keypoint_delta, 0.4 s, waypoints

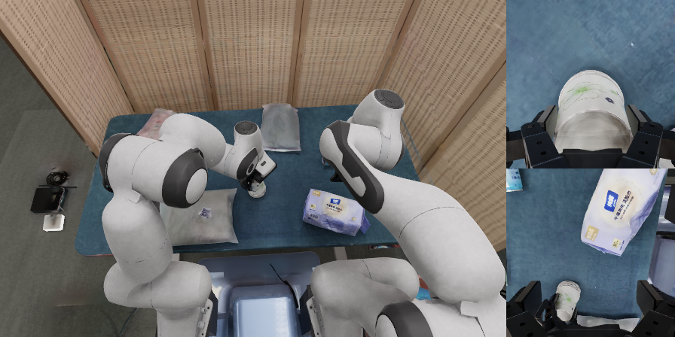R 238 808 521, -17 98 9, 5 10 -99, 85. L 2 1048 602, 9 100 -2, -69 5 -73, 62. Camera 1121, -1 84 54, 100 1 0

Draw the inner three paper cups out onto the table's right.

R493543534410454508431484515 L452448487588500515572460508
